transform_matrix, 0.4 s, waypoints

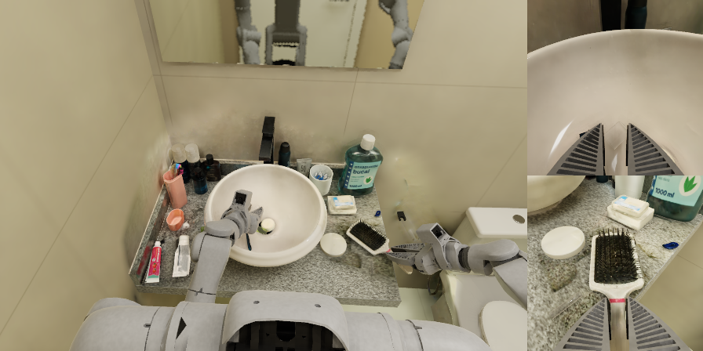R 461 -362 31, 49 46 -74, 70 -71 2, 22. L 582 81 67, 77 -21 -60, -26 -96 0, 30. Camera -140 16 981, 69 3 -72, 5 -100 0
right matrix: 0.523 0.700 0.487 0.461 0.527 -0.714 0.460 -0.362 0.670 0.015 -0.742 0.031; gripper: 0.022
left matrix: 0.579 -0.264 0.772 0.582 -0.158 -0.964 -0.212 0.081 0.800 0.001 -0.600 0.067; gripper: 0.030

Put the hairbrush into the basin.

right matrix: 0.498 0.678 0.541 0.468 0.467 -0.735 0.492 -0.342 0.731 0.008 -0.683 0.122; gripper: 0.008
left matrix: 0.569 -0.263 0.779 0.583 -0.157 -0.965 -0.211 0.080 0.808 -0.002 -0.590 0.074; gripper: 0.049
